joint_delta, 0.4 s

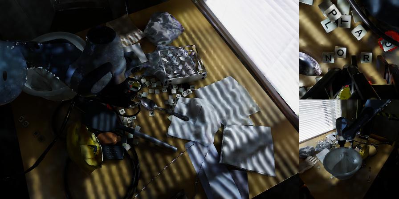R joints -10 49 6 -92 -8 142 -24, 689 -49 15, 1 -1 -100, -43 90 -1, 39. Camera 465 -397 768, 34 31 -89, 64 -77 -3

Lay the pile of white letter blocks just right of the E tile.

R499493500498504495500499
